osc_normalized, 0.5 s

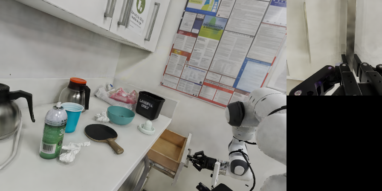R 437 -433 -119, 87 44 -21, 19 8 98, 15. Camera 42 511 407, 70 -68 -22, -62 -73 28

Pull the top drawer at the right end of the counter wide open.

[-0.343, -0.170, -0.001, 0.000, 0.000, 0.000, 1.00]
